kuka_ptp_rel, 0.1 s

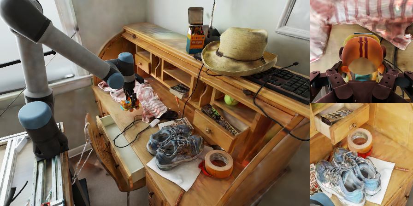R joints -188 -79 125 -136 -90 -8, 469 73 229, 0 0 -100, 1 -100 0, 70. Camera 121 -761 856, 43 69 -58, 85 -53 0

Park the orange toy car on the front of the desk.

PTP_REL {A1 -0.04, A2 -0.01, A3 0.00, A4 0.01, A5 0.00, A6 -0.06}
GRIP(30.0)
